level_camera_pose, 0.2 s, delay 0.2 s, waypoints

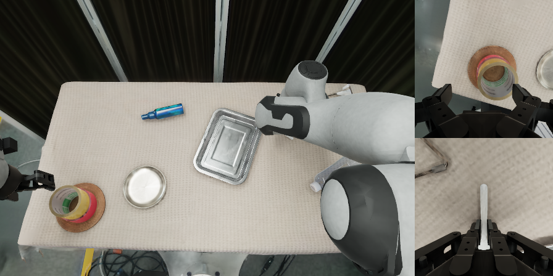R 251 849 401, 0 100 0, -58 0 -82, 9. L -447 677 137, 0 100 0, 96 0 29, 85. Camera 873, 0 92 39, 100 0 0
R563712350500600500442500418009 L388669284500600500596500529085

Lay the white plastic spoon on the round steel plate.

R563701350500600500441500419000 L388669284500600500596500528085
